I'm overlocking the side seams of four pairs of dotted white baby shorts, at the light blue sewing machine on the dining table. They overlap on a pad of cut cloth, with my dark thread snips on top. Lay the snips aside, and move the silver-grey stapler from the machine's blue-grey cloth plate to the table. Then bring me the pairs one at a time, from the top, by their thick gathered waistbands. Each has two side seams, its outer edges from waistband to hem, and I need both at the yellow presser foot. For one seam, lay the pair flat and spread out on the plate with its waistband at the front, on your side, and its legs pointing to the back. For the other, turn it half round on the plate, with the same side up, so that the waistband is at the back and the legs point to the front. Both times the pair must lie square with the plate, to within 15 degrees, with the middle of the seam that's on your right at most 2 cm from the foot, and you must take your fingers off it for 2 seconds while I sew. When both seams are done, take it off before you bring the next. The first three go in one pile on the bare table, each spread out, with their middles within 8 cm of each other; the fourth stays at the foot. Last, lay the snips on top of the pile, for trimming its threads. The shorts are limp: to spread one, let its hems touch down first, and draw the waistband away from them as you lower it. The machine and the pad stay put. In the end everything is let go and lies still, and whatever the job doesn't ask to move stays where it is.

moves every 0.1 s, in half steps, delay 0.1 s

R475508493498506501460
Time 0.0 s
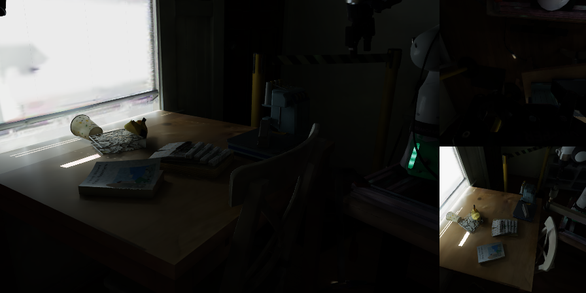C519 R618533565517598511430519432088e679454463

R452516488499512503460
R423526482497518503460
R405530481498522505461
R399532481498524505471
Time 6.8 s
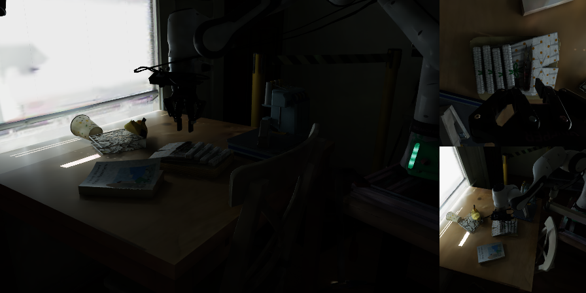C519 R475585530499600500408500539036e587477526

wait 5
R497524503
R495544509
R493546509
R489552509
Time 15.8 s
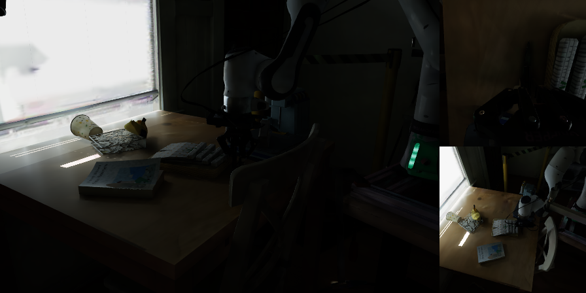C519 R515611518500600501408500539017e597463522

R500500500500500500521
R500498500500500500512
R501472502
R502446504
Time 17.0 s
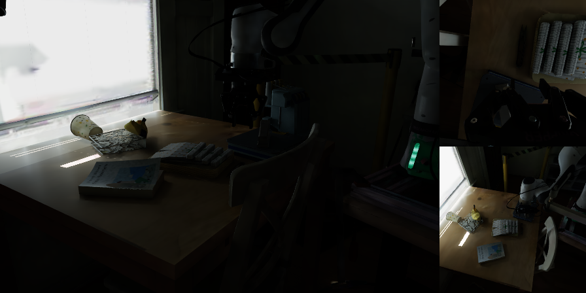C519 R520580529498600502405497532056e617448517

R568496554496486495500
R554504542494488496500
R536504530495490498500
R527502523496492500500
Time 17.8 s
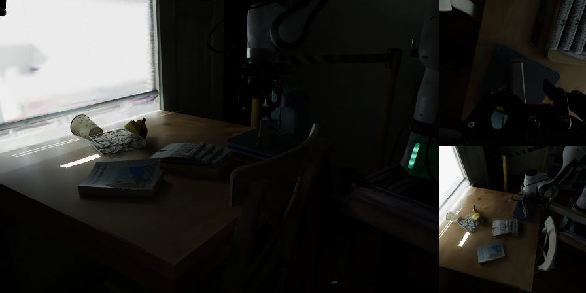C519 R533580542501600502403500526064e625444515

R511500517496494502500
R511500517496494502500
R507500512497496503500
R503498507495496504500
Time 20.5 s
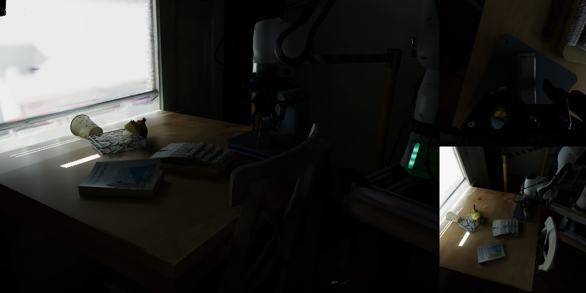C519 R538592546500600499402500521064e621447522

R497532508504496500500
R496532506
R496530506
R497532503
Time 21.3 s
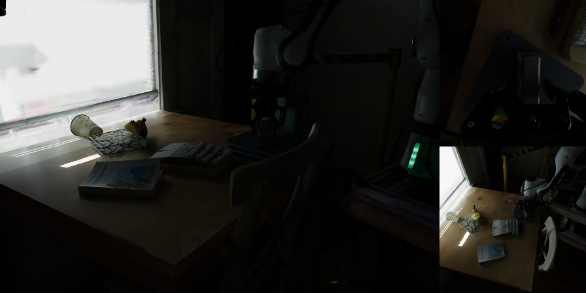C519 R538596547500600499402500519064e619449524

R494516500
R494516500
R494516502
R496514500
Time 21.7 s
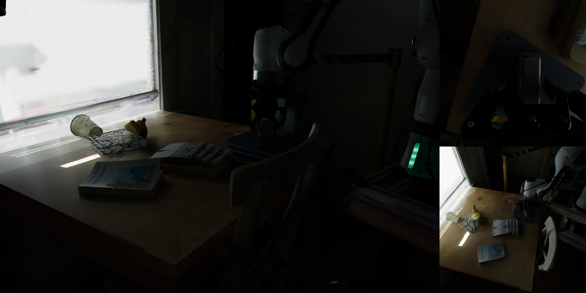C519 R538597547500600500402500519064e618449525

R496510500
R496506502
R494502502
R497498503
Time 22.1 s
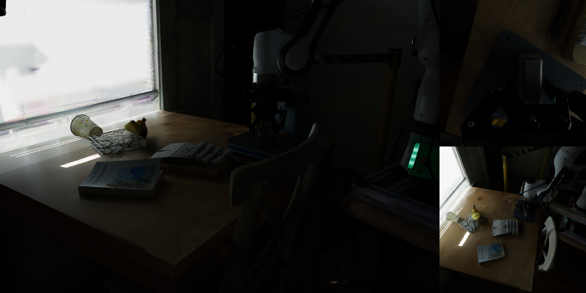C519 R538599546500600500402500519064e617450525

R496498502
R500498500
hold
hold
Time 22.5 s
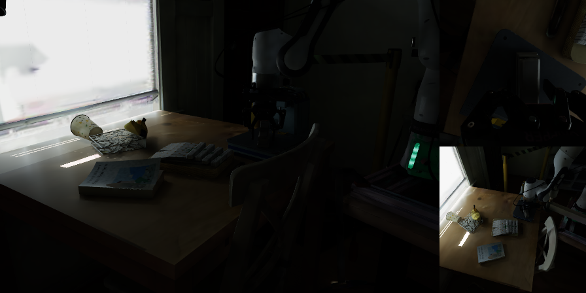C519 R537599547500600501402499519064e616450525

hold
R502500499499500498460
R502500499499500498460
R502500499499500498460
R502500499499500498460
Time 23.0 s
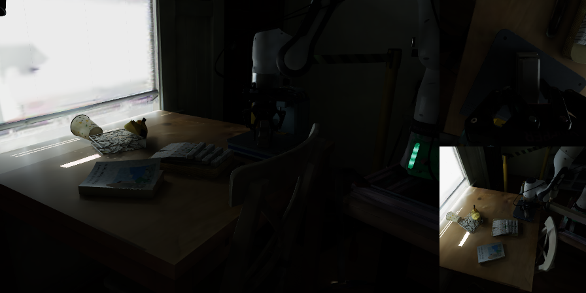C519 R537599547500600501402499519046e616450525

R502498499499500498460
R502498499499500498464
R502498499499500498464
R502498499499500498464
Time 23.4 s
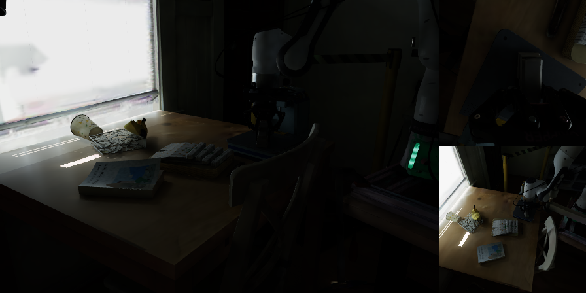C519 R538599547500600501402500519036e616450525

hold
hold
hold
hold
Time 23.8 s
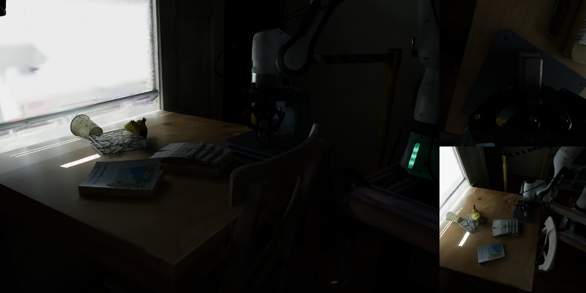C519 R538599547500600500402500519036e616450525

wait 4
R494482492
R489464485499502503490
R475462461499506503490
R462460444501508502490
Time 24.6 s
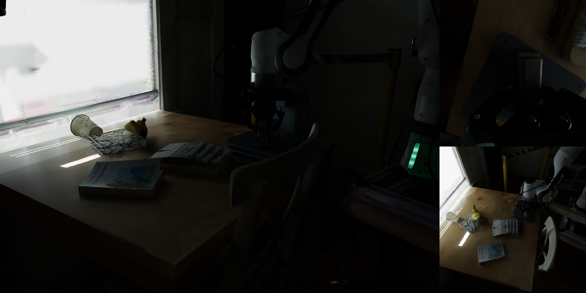C519 R537598545501600499402501520036e616450525

R463466442503510501490
R457470433503512501490
R456474430503514501490
R453478429503516501490
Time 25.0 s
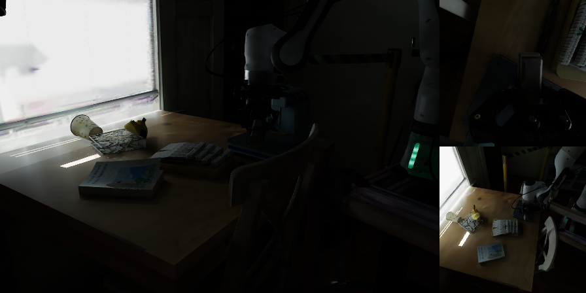C519 R531595535501600499403501523036e615450522

R448482426503518501490
R444486424503518501490
R442492424503516501490
R441496425503516501490
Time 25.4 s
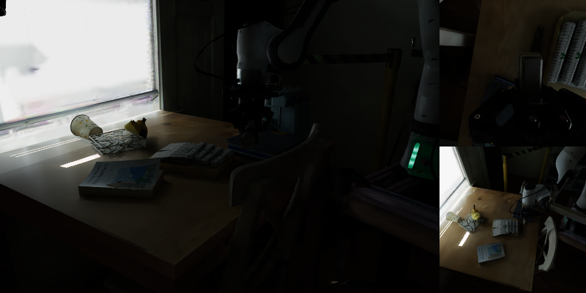C519 R524592523500600499405501530036e613450518

R439500426503516501490
R438500428503516501490
R437504431503516501490
R437506431503516501490
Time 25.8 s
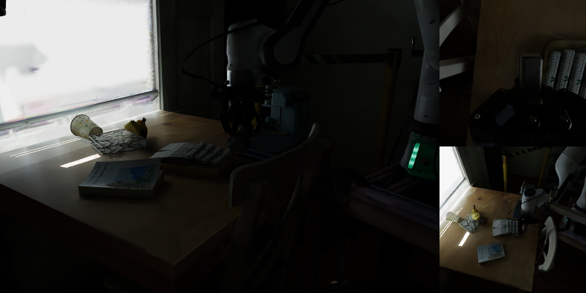C519 R517592509500600498407501537036e608453515

R436508434504516500490
R436514434504516500490
R434520434505516502490
R434526436505514502490
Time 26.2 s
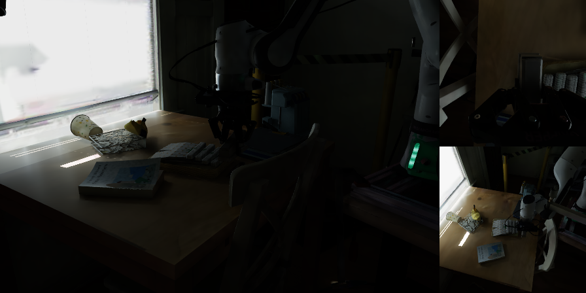C519 R509593497501600498410502544036e602456512

R435534438505514502490
R435540438504516500490
R436542440504516500490
R437544442505516502490
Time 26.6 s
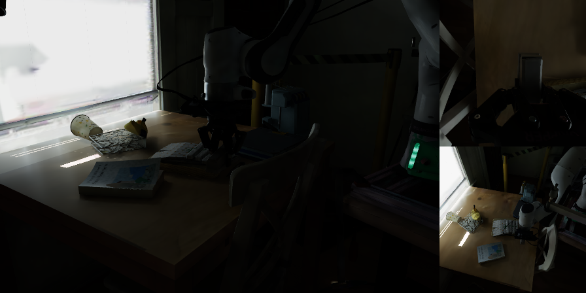C519 R502597485501600498413502550036e595462509

R441542451505514502490
R446536460505512502490
R455526475505508502490
R463526489505506502490
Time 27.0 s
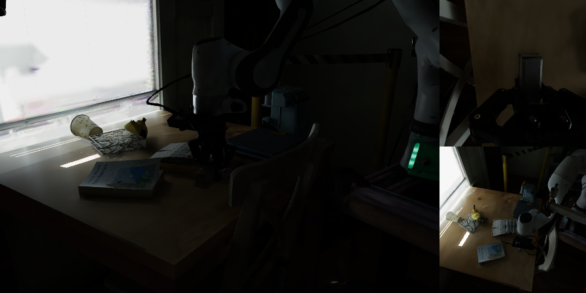C519 R496603475501600497417503555036e588469505

R471526499506504504490
R477526503506504504490
R481520506506504504490
R483518505506502504490
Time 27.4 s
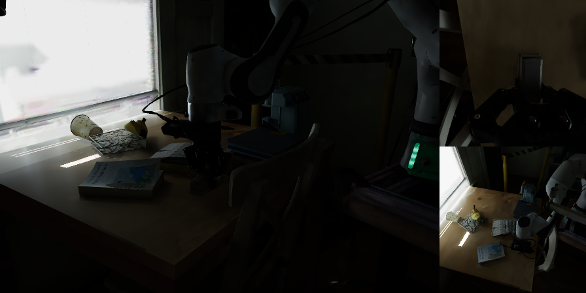C519 R494606473502600498418503557036e585473503

R483516507506502504490
R483518507506500504490
R486520508504500505490
R486520508504500505490e493510479
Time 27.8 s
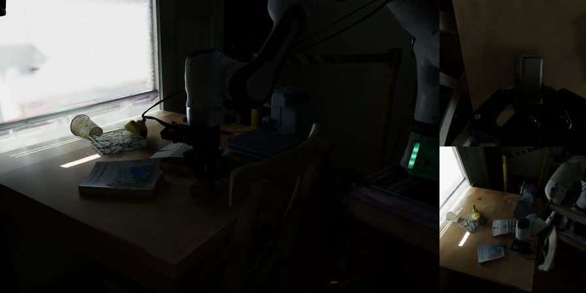C519 R493609473502600498418503557036e584475503

R486514508505500507490e496508480
R483508507505500507490
R483502501501500508490
R484502502500502506490
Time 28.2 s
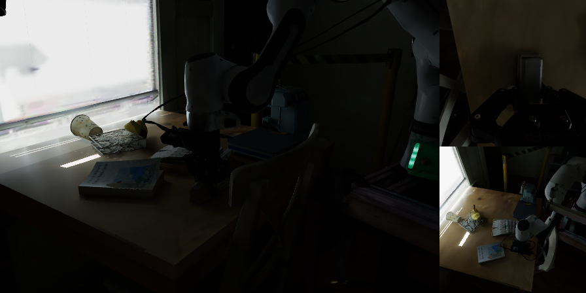C519 R493611474503600500418502557036e583476501

R484502504500502506490
R484502504500502506490
R487502501
R493500499
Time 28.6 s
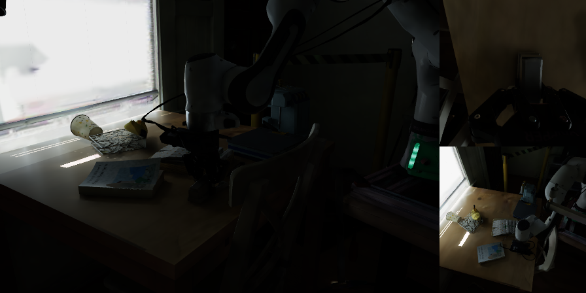C519 R492611474501600500418501557036e583476501

R497500497
hold
hold
hold
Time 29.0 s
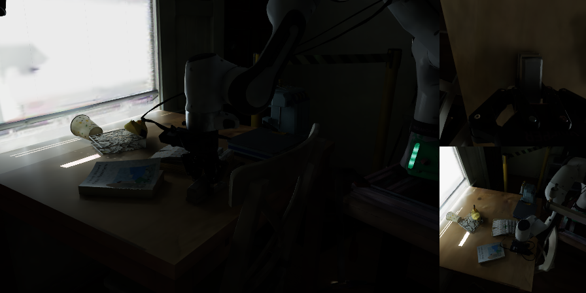C519 R491611474500600500418500557036e583476500

hold
R502500499500500500526
R502500499500500500526
R502500499500500500526
R503500501500500500518
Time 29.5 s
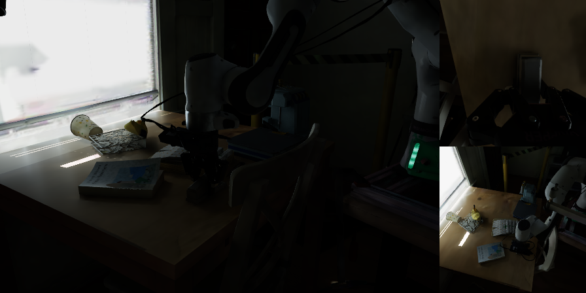C519 R491611474500600500418500558049e583476500

R504472500499500498509
R504446500
R504400509499498498500
R507364521501494497500
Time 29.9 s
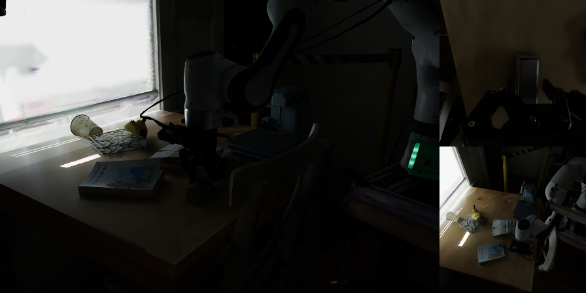C519 R490608474499600500419499558062e584474500

R509370548500488496500
R512390571500482496500
R515422587500480494500
R517460597499480492500
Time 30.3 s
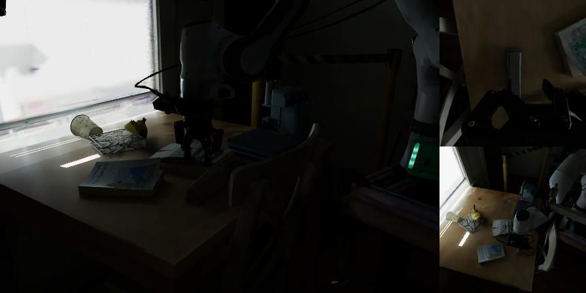C519 R487591479497600500417497555062e589467502

R515484598499480492500
R512496597499478492500
R515498572499482492500
R510498572500482494500
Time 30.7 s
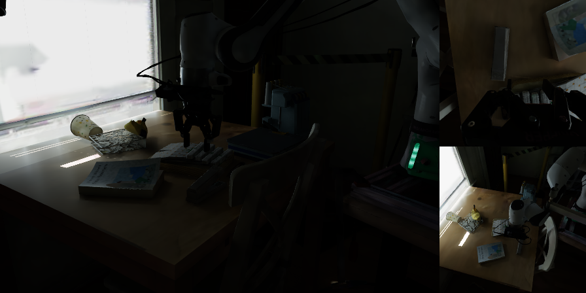C519 R486588494497600501413497549062e591465508

R505496574500482494500
R500496584498480494500
R500496572498482494500
R497500577498482494474e496512526
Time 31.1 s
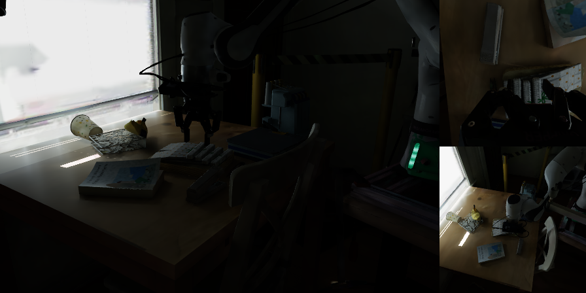C519 R485587505497600501410497543062e592466512

R498504572497482493474e490516524
R496508569499482492478
R494510563499484492488
R497510549498488494500
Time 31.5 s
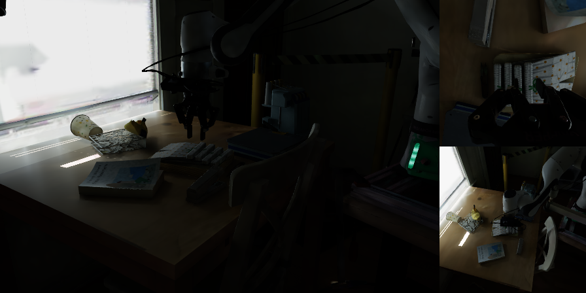C519 R484587516497600501407497537037e592466515

R497510540498488494500
R499512535498490494500
R500512530497490493500
R501512528497490493500
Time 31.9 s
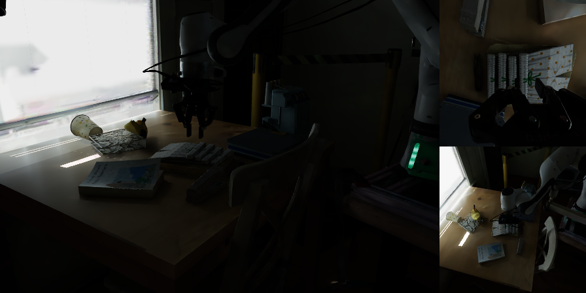C519 R483587522497600501406497534036e591468517

R502510525497492493500
R504510524498492494500
R504510524498492494500
R505510522498492494500
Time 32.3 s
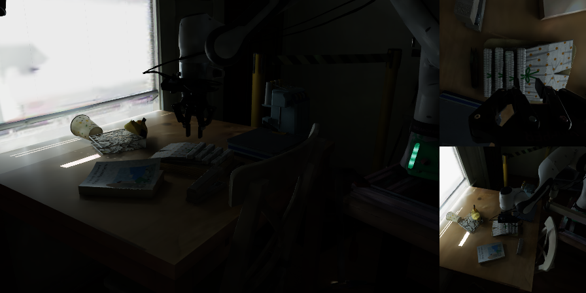C519 R482588525497600501405497532036e590469518

R505508517498492494500
R505506513498494494500
R506506508498494494500
R505506507498496494500
